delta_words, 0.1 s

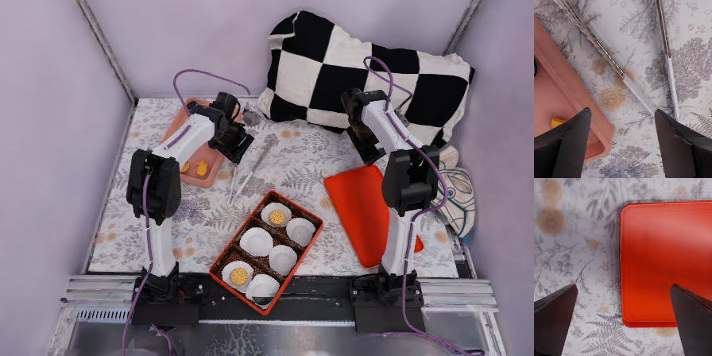R 295 848 589, 48 87 13, 29 -1 -96, 89. L -127 865 594, 28 92 29, 70 1 -71, 58. Camera 971, -2 86 50, 100 2 0

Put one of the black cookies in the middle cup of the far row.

R right 0 L left 22 up 8 away 33 cw 8 tipright 1 close 1
